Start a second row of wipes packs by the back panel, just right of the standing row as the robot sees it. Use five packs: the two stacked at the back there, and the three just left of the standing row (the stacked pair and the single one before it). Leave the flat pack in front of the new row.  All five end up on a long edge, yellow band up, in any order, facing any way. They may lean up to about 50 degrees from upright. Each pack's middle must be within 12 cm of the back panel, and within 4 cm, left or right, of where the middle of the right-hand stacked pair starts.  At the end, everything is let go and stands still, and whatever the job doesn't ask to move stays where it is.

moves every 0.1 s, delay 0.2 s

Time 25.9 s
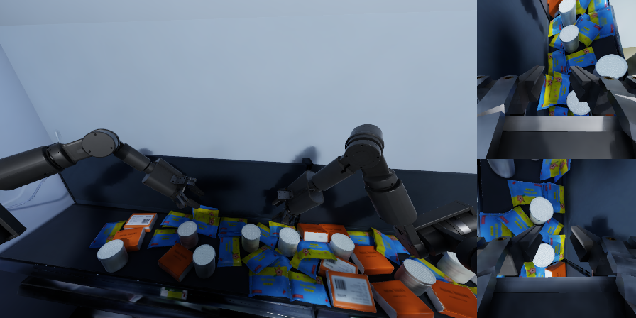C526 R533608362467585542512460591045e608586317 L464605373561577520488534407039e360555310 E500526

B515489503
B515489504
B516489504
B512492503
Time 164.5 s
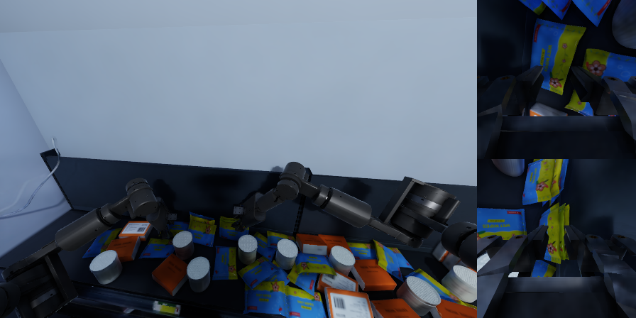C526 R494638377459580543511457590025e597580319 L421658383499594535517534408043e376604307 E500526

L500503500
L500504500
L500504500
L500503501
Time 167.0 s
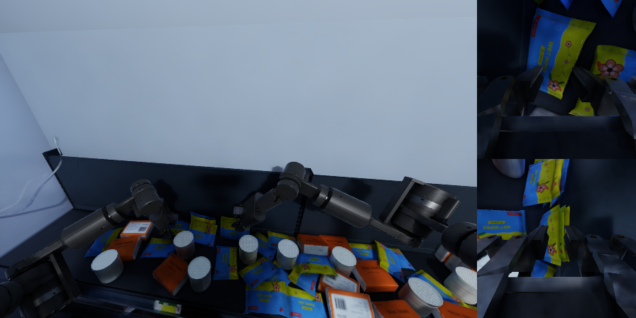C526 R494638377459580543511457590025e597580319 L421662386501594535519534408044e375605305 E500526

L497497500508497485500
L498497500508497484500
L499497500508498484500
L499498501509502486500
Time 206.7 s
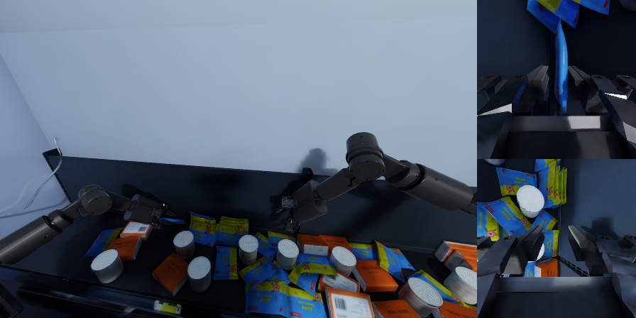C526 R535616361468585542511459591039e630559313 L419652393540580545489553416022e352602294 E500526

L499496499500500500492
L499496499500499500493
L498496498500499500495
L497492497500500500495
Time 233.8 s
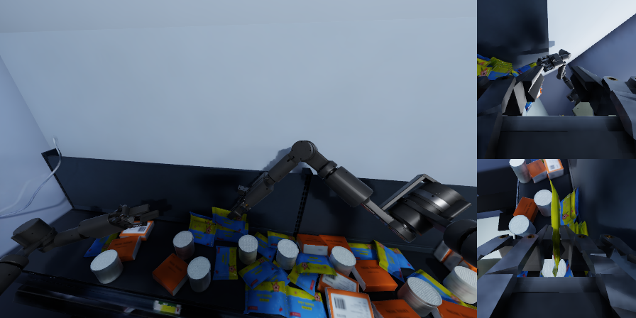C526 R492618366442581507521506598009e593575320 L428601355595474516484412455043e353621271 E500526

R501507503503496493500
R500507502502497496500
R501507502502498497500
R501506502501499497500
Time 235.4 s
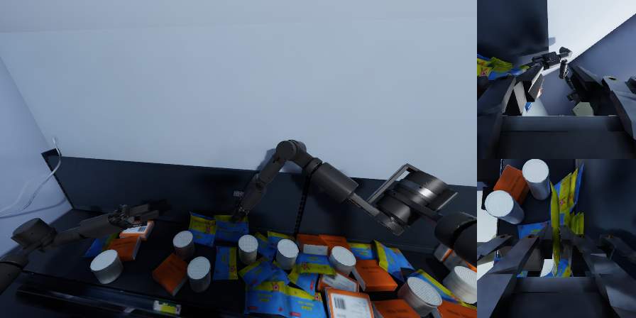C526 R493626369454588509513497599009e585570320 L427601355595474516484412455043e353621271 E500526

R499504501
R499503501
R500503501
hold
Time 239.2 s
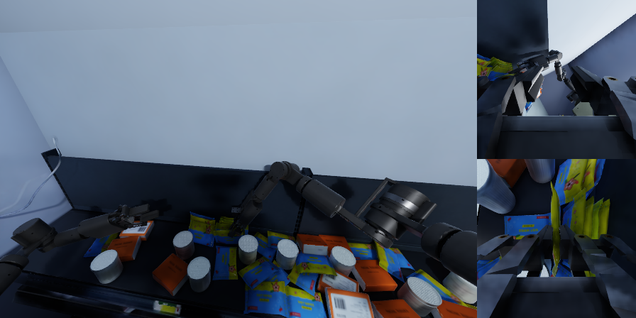C526 R491646369453588502503499600008e580578317 L427601355595474516484412455043e353621271 E500526

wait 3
R500503499
R500504500
R500502500500500500514
R500500500500500500500
R500500500
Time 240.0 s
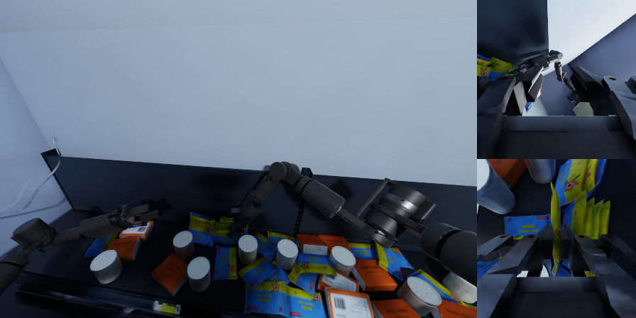C526 R490646369453588503503498600010e580579317 L427601355595474516484412455043e353621271 E500526

R505507501500501499492
R502502501500501500492
R500500500500500500493
hold
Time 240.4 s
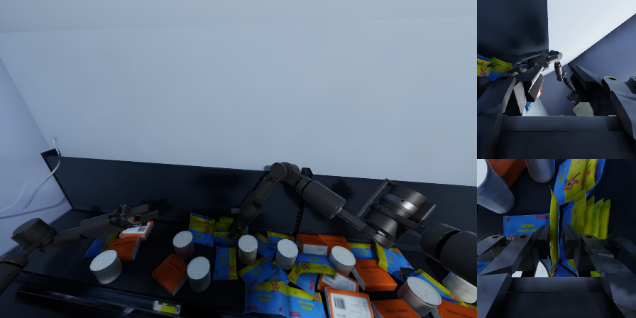C526 R490647369453588503503498600012e580579317 L427601355595474516484412455043e353621271 E500526

hold
R501499503503501500509
R501498505507502500509
R502499505508502499507
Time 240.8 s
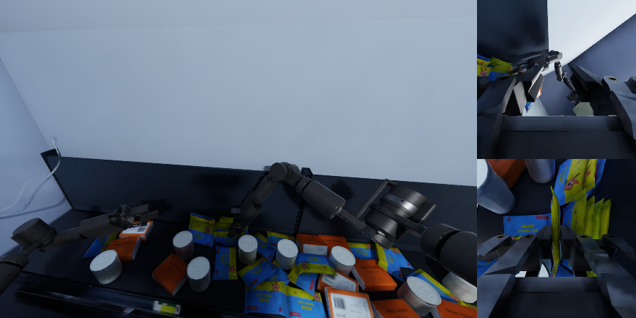C526 R490646370453588505504497600013e581580317 L427601355595474516484412455043e353621271 E500526

R501500504508501499500
R501501505508502500500
R502501505508502500500
R502500505508502499500
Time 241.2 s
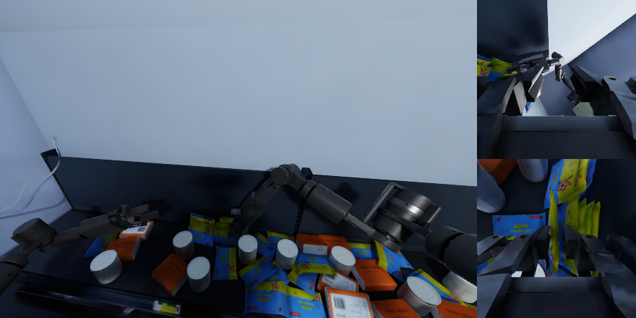C526 R490646371454587515506486599019e586583318 L427601355595474516484412455043e353621271 E500526

R501499505508502499500
R501494502505501499500
R501488499
R501491499
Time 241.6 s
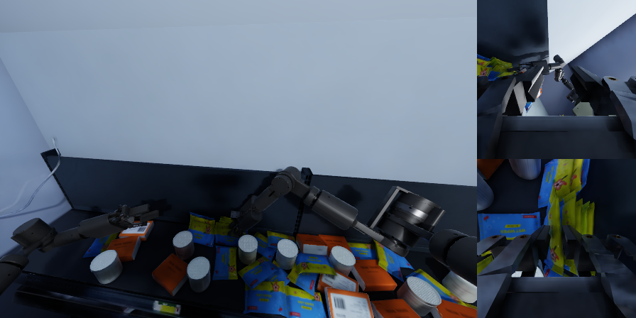C526 R491646372455586526509476597019e590585317 L427601355595474516484412455043e353621271 E500526

R501491499502501500505
R501488499502501500505
R500491499
R500492499
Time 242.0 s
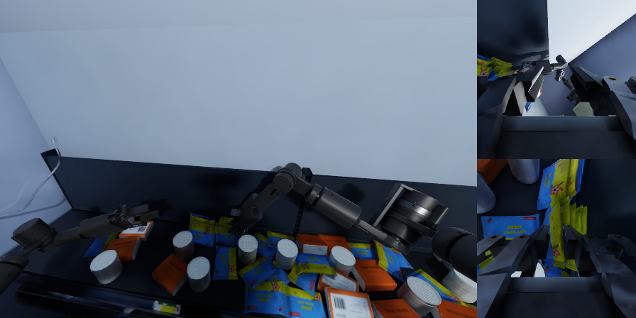C526 R491642372455585528510474596021e591583318 L427601355595474516484412455043e353621271 E500526

R500488498501501500500
R500491499
R502492498
R505489496
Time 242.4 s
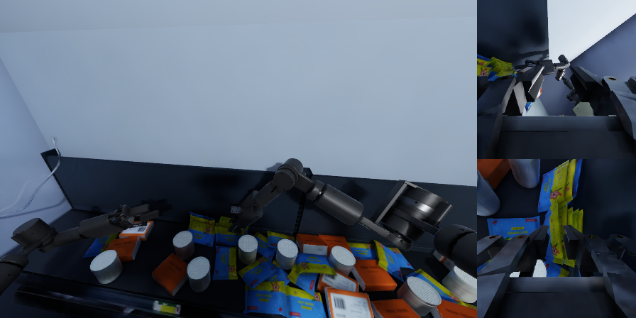C526 R491637371456585529511473596023e592581318 L427601355595474516484412455043e353621271 E500526

R505487496
R504492498
R503492498
R504489497
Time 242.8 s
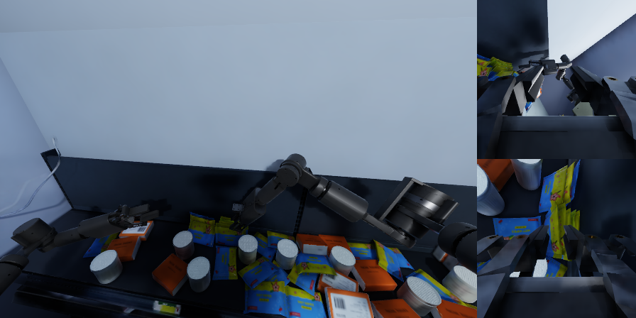C526 R493633370456585530511472595023e594579319 L427601355595474516484412455043e353621271 E500526

R505487496
R504492498
R503492498
R504489497
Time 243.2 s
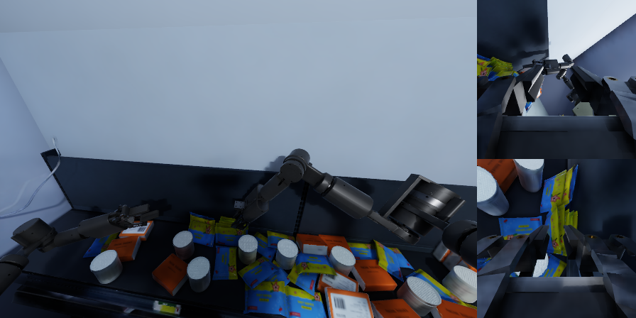C526 R495629369456585530511472595023e596577319 L427601355595474516484412455043e353621271 E500526

R505487496
R504491497e501501500
R504492498e500501500
R504489497
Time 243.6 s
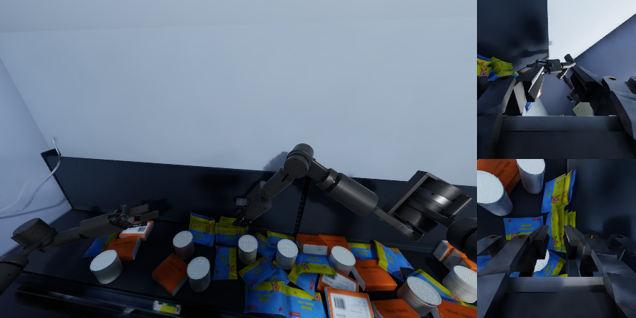C526 R496624367456585530511472595023e597575320 L427601355595474516484412455043e353621271 E500526

R505488496
R503491498
R501497500
hold
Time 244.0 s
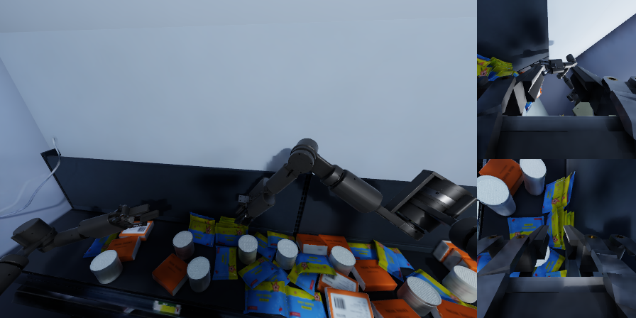C526 R498620366456585530511472595023e598574320 L427601355595474516484412455043e353621271 E500526

hold
hold
hold
hold
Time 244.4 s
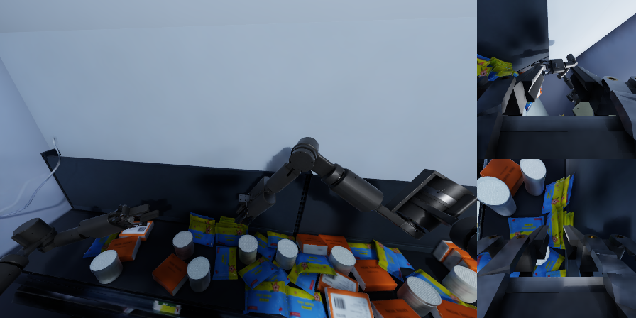C526 R498620366456585530511472595023e598574320 L427601355595474516484412455043e353621271 E500526

hold
hold
hold
hold
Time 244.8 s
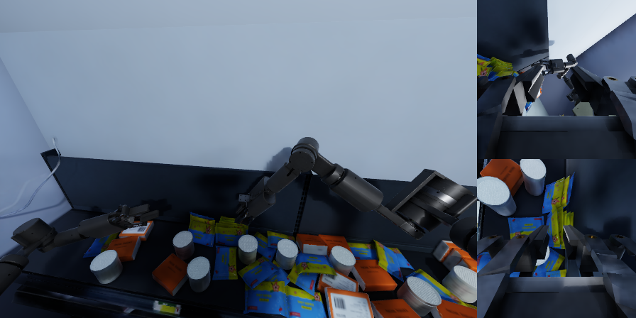C526 R498620366456585530511472595023e598574320 L427601355595474516484412455043e353621271 E500526

hold
hold
hold
hold
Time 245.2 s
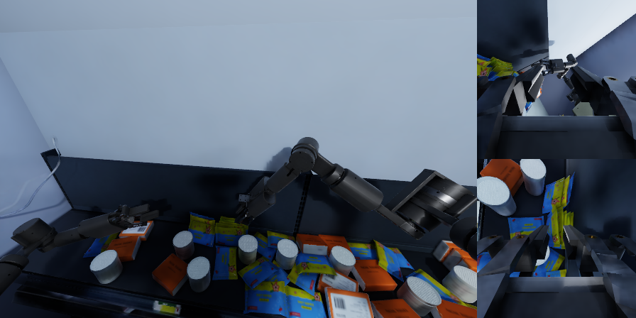C526 R498620366456585530511472595023e598574320 L427601355595474516484412455043e353621271 E500526

done
